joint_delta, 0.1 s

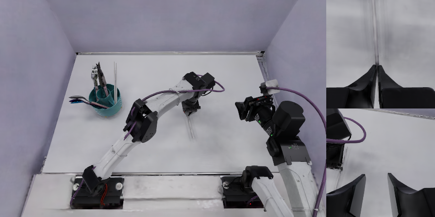R joints -1 33 36 -17 -16 -4, 265 -264 243, 93 26 -26, 27 -96 -1, 36. L joints -51 150 144 -78 -12 -59, 326 -82 46, 23 6 -97, 16 -99 -2, 5. Camera -110 43 857, 50 -1 -87, -1 -100 0

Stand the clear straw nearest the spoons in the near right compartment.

R500500500500500500499 L504355305620407552495
